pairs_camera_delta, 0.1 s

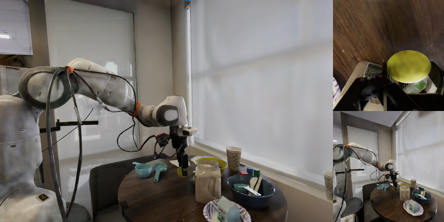R 77 277 742, 11 99 3, -12 -1 99, 63. Camera 418, -3 -100 -6

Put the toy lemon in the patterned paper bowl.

position x=-12 y=-4 z=-52 rotation rx=+0.9 ry=-5.8 rz=-0.4 grip=-40
